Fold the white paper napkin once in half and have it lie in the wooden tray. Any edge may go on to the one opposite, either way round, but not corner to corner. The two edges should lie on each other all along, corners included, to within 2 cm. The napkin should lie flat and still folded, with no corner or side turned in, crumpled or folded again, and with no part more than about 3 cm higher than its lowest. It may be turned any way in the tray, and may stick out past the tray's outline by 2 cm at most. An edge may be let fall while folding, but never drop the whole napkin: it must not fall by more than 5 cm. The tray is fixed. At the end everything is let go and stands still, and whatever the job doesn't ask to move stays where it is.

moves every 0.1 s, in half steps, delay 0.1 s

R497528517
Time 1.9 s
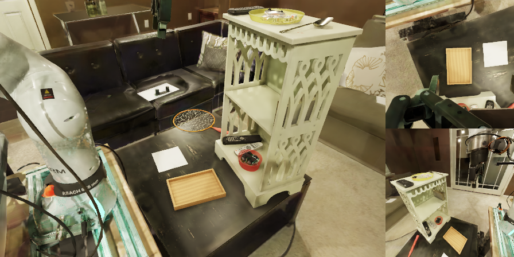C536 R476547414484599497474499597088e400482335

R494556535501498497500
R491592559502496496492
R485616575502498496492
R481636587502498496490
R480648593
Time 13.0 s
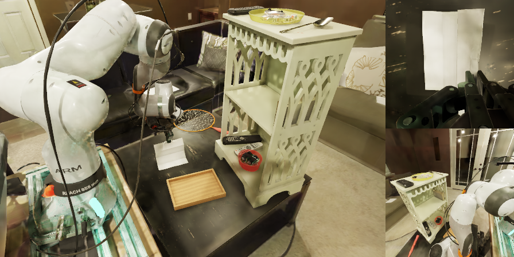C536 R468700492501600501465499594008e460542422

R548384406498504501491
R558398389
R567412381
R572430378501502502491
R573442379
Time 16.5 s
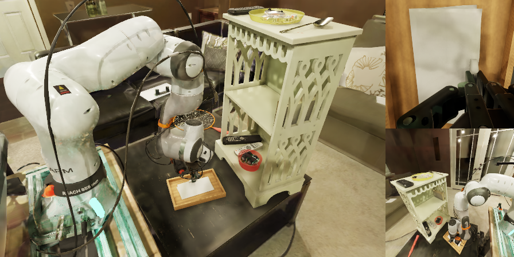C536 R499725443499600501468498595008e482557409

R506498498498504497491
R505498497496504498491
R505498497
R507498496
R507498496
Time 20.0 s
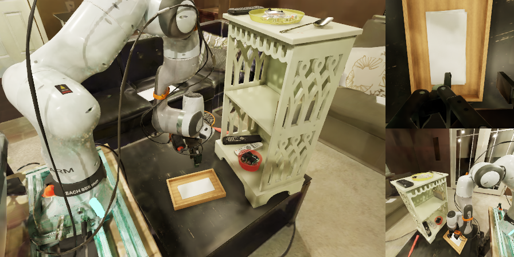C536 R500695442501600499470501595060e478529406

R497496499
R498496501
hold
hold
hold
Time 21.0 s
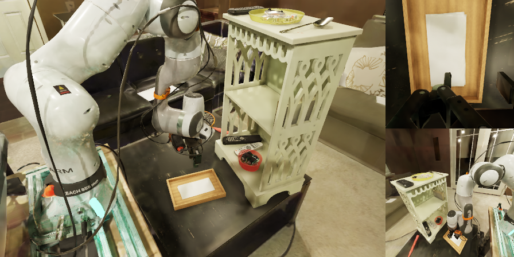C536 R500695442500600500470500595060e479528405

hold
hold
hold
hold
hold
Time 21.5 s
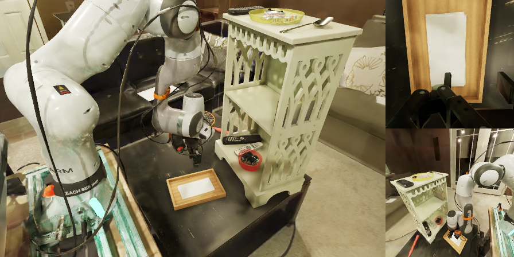C536 R500695442500600500470500595060e479528405

hold
hold
hold
hold
hold
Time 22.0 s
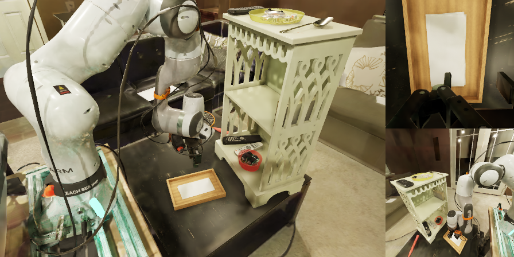C536 R500695442500600500470500595060e479528405

done
